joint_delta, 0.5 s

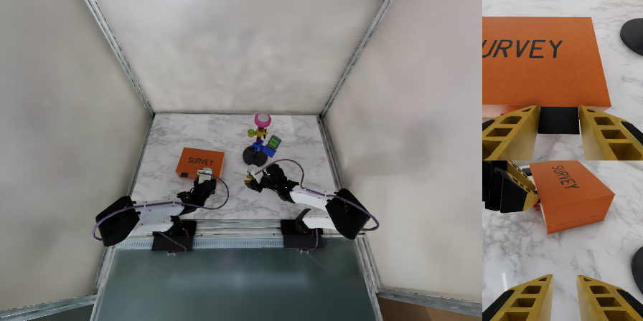R joints 42 71 22 18 -21 -13, 217 -40 103, 37 78 -50, 90 -43 0, 22. L joints -54 62 14 9 -40 -28, 237 153 81, 85 -12 -51, -14 -99 0, 36. Camera -172 13 969, 50 -2 -87, -1 -100 2

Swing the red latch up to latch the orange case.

R500500500500500500501 L504502500484514491516
